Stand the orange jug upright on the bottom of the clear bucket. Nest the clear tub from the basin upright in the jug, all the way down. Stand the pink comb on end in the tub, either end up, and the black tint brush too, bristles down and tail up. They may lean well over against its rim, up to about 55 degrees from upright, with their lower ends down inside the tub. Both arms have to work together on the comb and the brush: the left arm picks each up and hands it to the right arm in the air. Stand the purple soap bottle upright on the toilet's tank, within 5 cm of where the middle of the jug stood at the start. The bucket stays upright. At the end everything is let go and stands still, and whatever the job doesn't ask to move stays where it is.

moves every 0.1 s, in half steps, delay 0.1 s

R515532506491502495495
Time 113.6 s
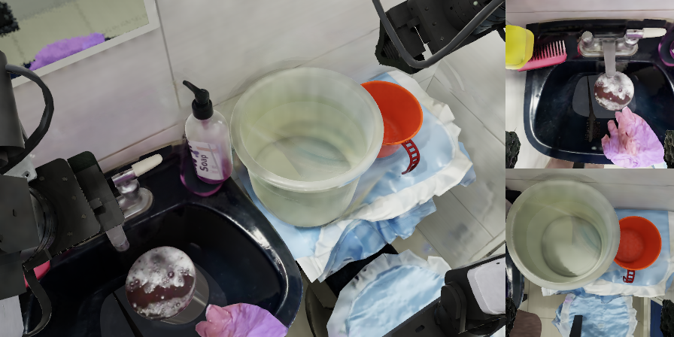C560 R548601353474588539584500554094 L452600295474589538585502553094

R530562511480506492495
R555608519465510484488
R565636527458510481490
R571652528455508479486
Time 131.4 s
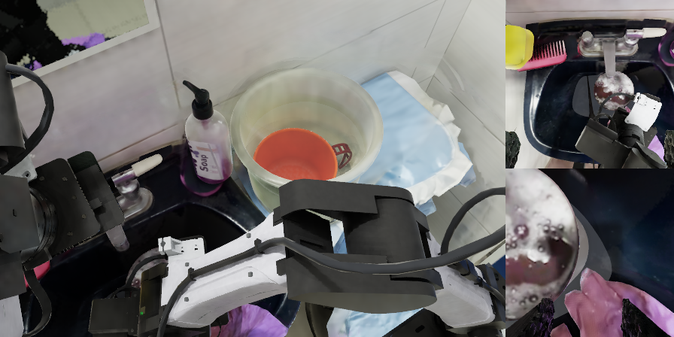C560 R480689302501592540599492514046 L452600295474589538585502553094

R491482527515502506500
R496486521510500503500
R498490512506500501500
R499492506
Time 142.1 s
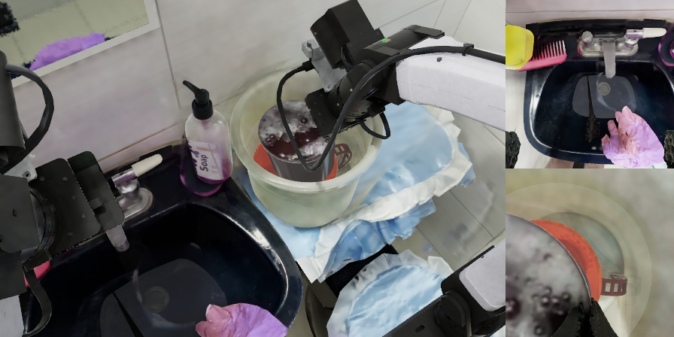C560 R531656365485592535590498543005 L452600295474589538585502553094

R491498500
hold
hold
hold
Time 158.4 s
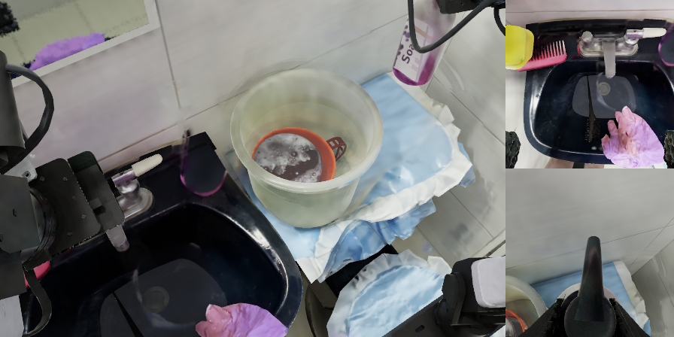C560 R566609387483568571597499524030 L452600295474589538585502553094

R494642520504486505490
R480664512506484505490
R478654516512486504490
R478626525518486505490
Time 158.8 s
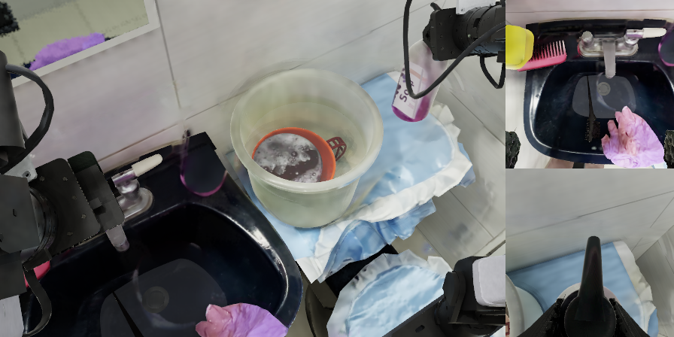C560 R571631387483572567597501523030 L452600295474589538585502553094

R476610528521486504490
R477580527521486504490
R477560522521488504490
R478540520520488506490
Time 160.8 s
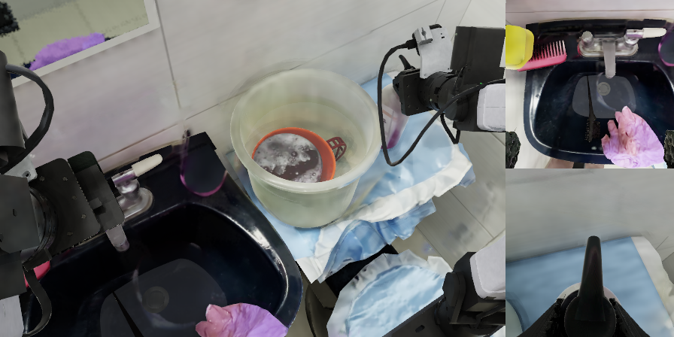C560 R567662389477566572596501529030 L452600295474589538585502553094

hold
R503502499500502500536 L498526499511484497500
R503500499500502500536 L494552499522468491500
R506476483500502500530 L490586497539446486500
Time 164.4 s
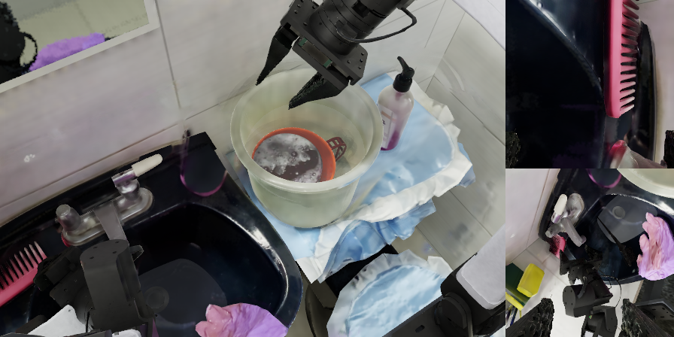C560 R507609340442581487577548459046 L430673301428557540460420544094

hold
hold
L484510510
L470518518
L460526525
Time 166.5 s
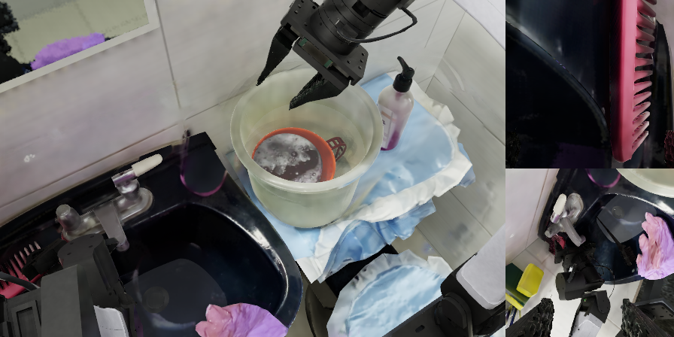C560 R507609340443581487577548459046 L422680307429557540461420545094

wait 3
L499508497500500500462
L499514497500500500462
L499514497500500500480
L501510498
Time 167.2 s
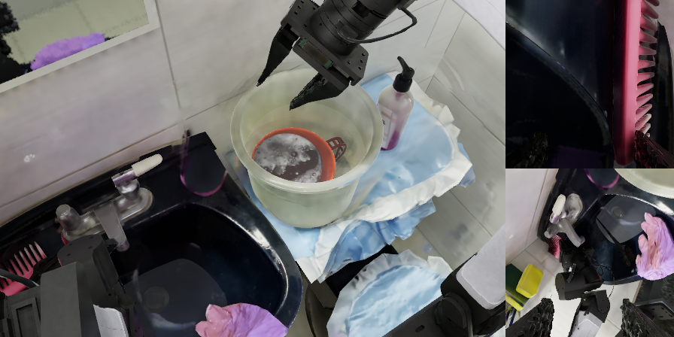C560 R507609340443581487577548458046 L422680307428557540461419544057

L503504495501500503500
L505498494504498506500
L506494492506498510491
L505488489509496514491
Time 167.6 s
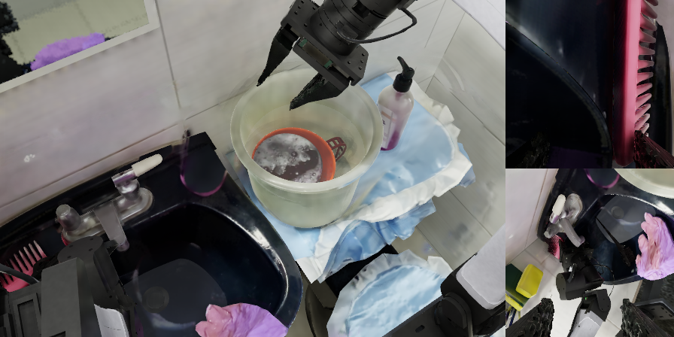C560 R507609340443581487577548458046 L421680307427555542462418542055

L504484488510496516481
L507480490510496516486
L508486493505498512479
L504492493503498508486
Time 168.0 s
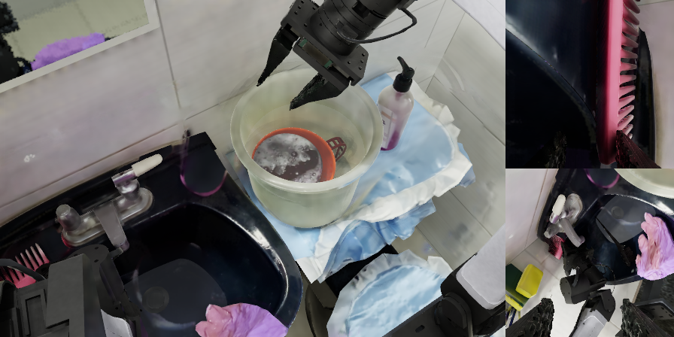C560 R507609340443581487577548458046 L421678306424548544466413536031

L504498493500498504493
L504504493
L504504493
L504504493
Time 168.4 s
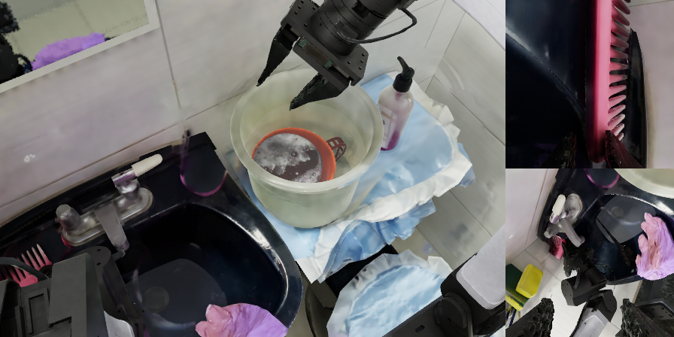C560 R508609340443581487577548458046 L422677307423546545468412534021

L504504493
L504504493
L504504493
L504504497
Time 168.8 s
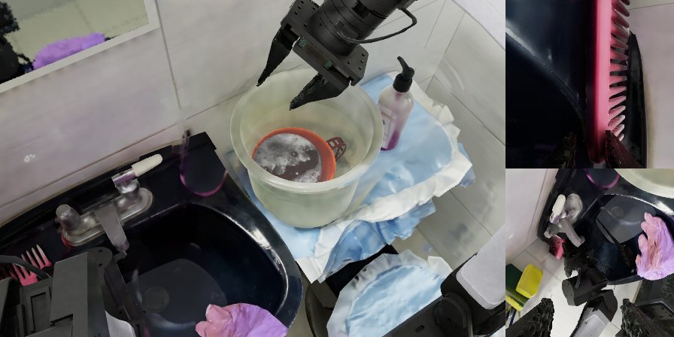C560 R508609340443581487577548458046 L422677306422545544468412534021

L503504499
hold
hold
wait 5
R509500509497500505500 L508476493498500499479
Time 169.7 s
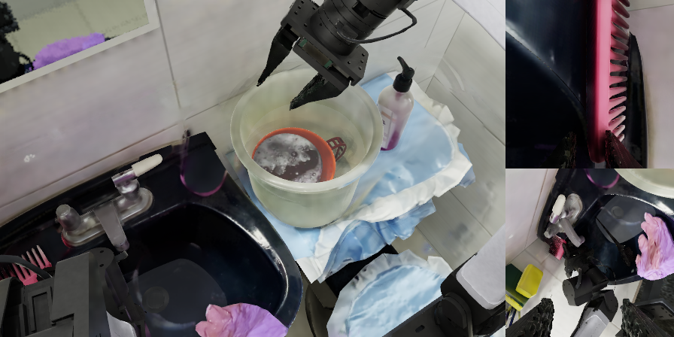C560 R508609340443581487577548458046 L422677306422545543468412534021

R518502518495498509500 L515450488498500499479
R516502517495498509500 L540440462495502497491
R508498511495496509500 L555440436493500496493
R497500496494494508500 L569438414496500500494
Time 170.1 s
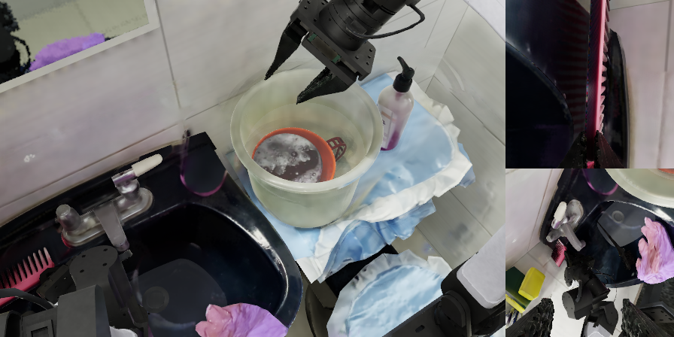C560 R510610343442581488576549458046 L426670303423544545470411535007

R494500495492496507500 L576438400496498503494
R495500493493496505500 L577446416490510511494
R494500495493496505500 L571456436484520519494
R496502495494496504500 L561470469471538535494
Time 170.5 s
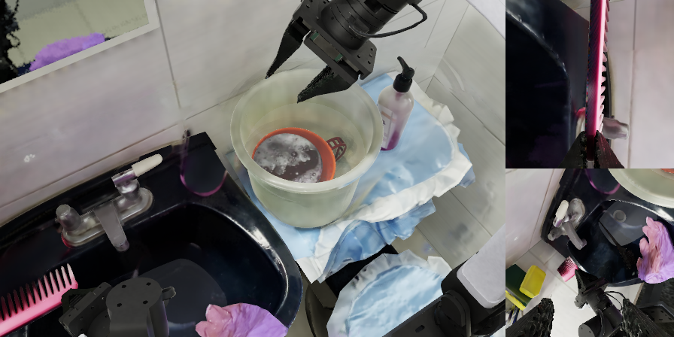C560 R510609343441579487576550459046 L441658293426541553476410537007

R497502496495498502500 L556476495460552547494
L554472521457566557494
L558460541461576559494
L566452556464584560494
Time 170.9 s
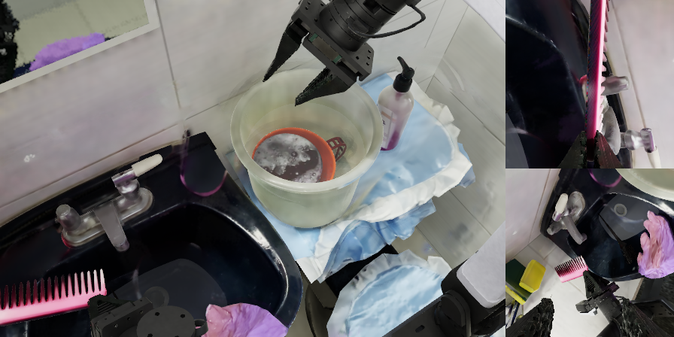C560 R509609342440578484576550459046 L450656292434538565507417556007

L574446565469590560494
L578446572474592563494
L579436579484592566494
L576424589499590572494
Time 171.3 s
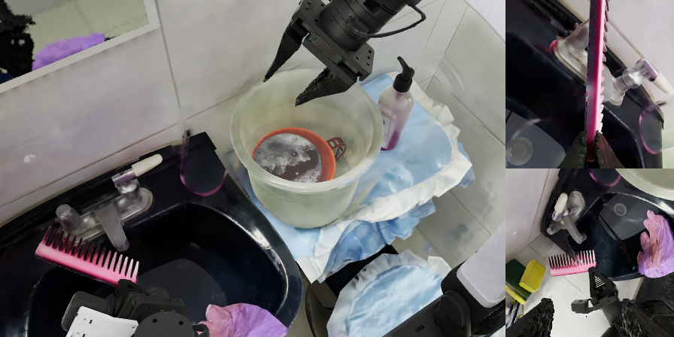C560 R509610342440578484576550459046 L459655297455541579553441561007

L572414596512588573494
L569410601527586579494
L568398605539586581494
L567382611553588581494
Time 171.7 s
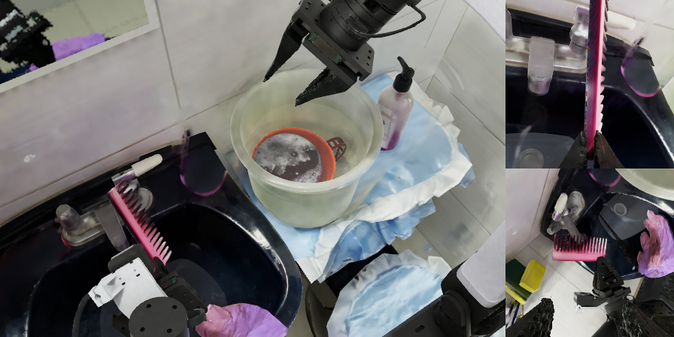C560 R509610342440578484576550459046 L468659306479543588589471536007

L567368614561590583494
L568364612563590582494
L569370601562590584494
L564384585557582577494
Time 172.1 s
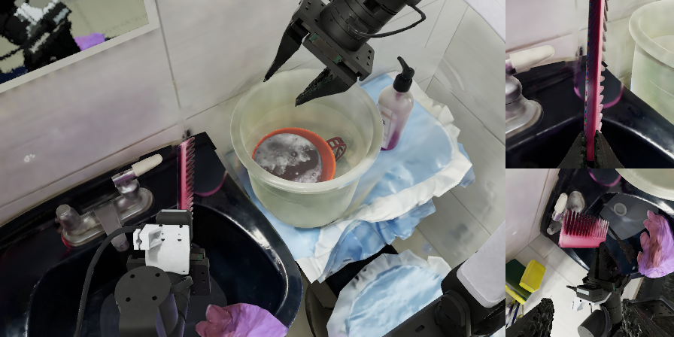C560 R509610342440578484576550459046 L475656318502534594600499498007

L559404569549574570494
L547422549541558555494
L536438534533546542494
L524454519522532527494
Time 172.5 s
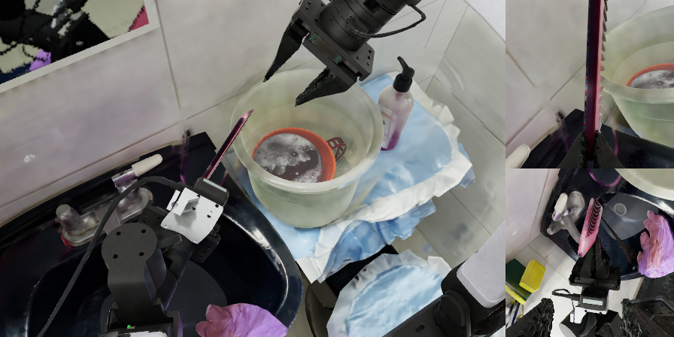C560 R509610342440578484576550459046 L483646331529521593586537465007

L515462514518524518494
L508464511515516510494
L503464511513510505494
L499462511512508502494
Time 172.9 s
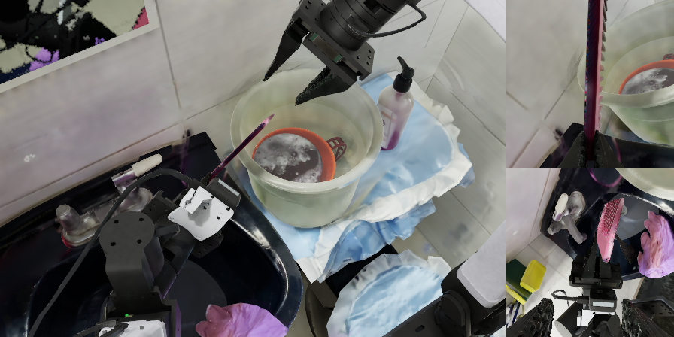C560 R509609342440578484576550459046 L486645332536521591578546458007

L498460512512506499494
L498460512513506497494
L496458512513504497494
L497464510513504497494
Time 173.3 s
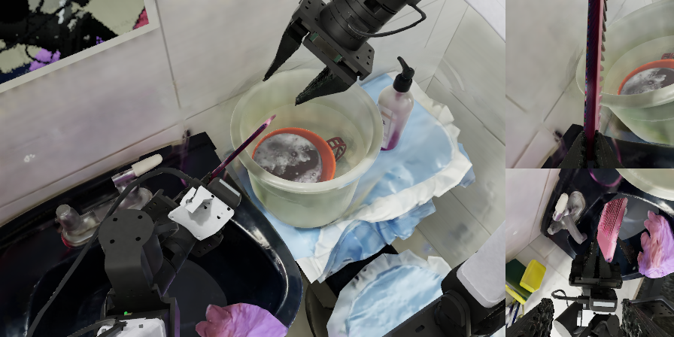C560 R509609342440578484576550459046 L486644333538521590577547457007

L500472504510504498494
L501478503507502499494
L501480503507500499494
L499482502507500499494
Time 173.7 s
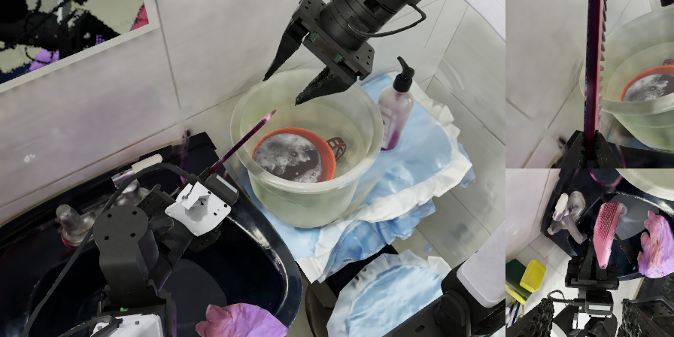C560 R509609342440578484576550459046 L486643333539519590577547456007

L499484502
L499488502
L499492502
L498496499
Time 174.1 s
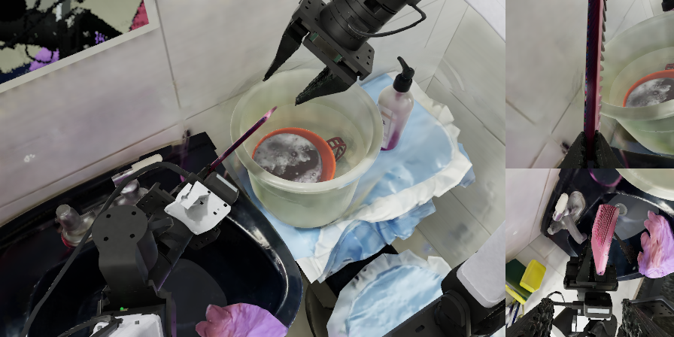C560 R509609342440578484576550459046 L486641334540517590577548457007

L498496499
hold
hold
hold
hold
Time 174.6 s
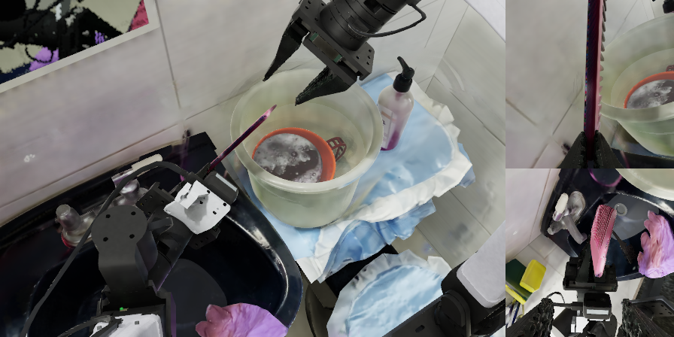C560 R509609342440578484576550459046 L486641334540516590577548458007

hold
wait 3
R494524499499500502500
R487546495496500503500
R474566489
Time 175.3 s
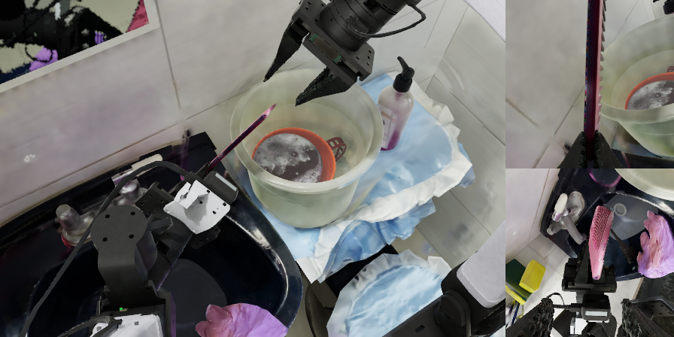C560 R509610342440578484576550459046 L486640334540516590577548458007

R461564489
R454542492506498510500
R455524495510500512500
R469504500512500511500
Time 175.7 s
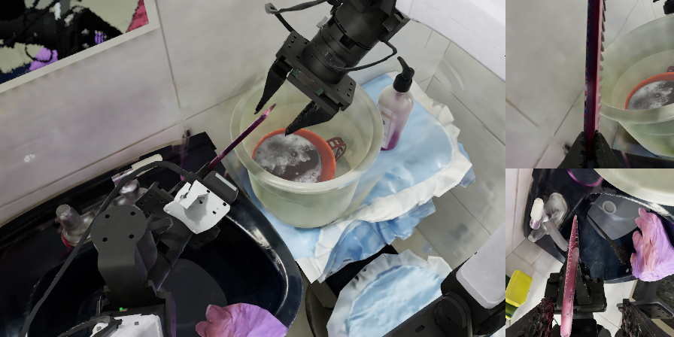C560 R507623340443579478578544455046 L486640334540516590577548458007

R480496499509502509500
R488490498509500509500
R493490496508500506500
R494490495506500505500
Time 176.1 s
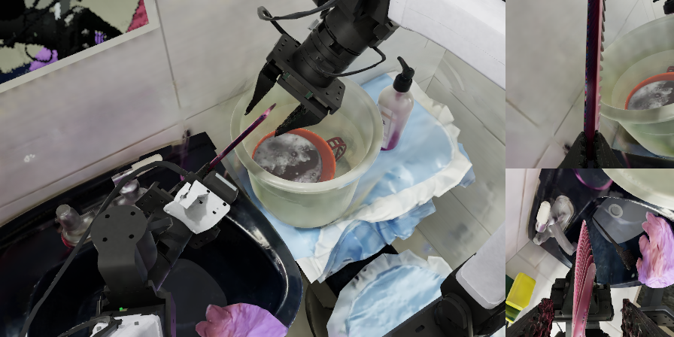C560 R504624341441579480577546456046 L486640334540516590577548458007

R495490493506500505500
R496492494506500505500
R497496496
hold
